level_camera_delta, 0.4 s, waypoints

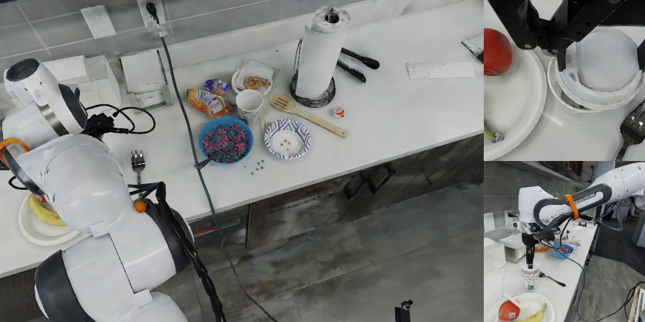R -430 890 485, 3 100 0, 69 -2 73, 70. Camera 1037, 0 89 45, 100 0 0

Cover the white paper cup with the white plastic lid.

R496507491499501503489
